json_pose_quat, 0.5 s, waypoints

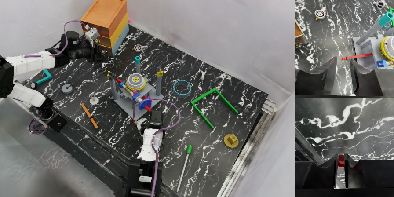R 155 -223 42, 5 17 -98, 95 -31 0, 13. L 358 228 174, 84 -38 -39, -29 -92 28, 30. Camera -167 -423 1105, 42 31 -85, 60 -80 1
{"right": {"position": [0.155, -0.223, 0.042], "rotation": [0.052, -0.805, -0.587, -0.071], "gripper": 0.013}, "left": {"position": [0.358, 0.228, 0.174], "rotation": [0.197, 0.831, -0.050, 0.518], "gripper": 0.030}}

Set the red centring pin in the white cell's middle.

{"right": {"position": [0.156, -0.223, 0.052], "rotation": [0.054, -0.804, -0.587, -0.074], "gripper": 0.000}}
